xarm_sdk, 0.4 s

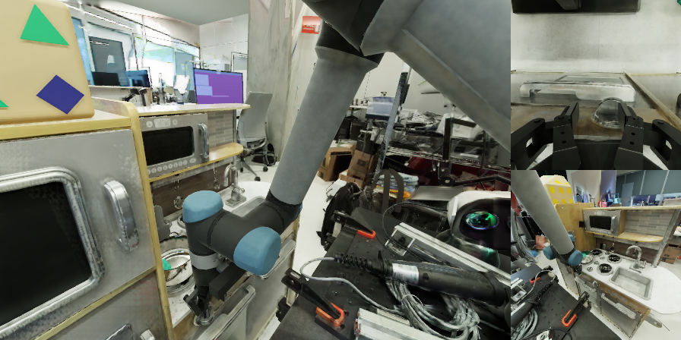R 526 177 -14, 0 -6 -100, -5 100 -6, 46. Camera 229 398 484, 59 -72 -36, -76 -65 4
arm.set_servo_cartesian([526.2, 176.6, -13.8, -176.8, -0.1, -177.1])
arm.set_gripper_position(457)

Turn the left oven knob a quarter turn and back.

arm.set_servo_cartesian([525.1, 187.9, -32.3, -176.7, -0.2, -177.1])
arm.set_gripper_position(456)
